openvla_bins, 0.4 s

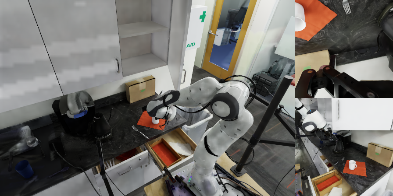R 4 87 1276, -46 31 83, -85 13 -52, 88. Camera 1360, 0 -80 -61

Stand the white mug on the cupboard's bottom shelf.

142 145 170 131 161 137 255
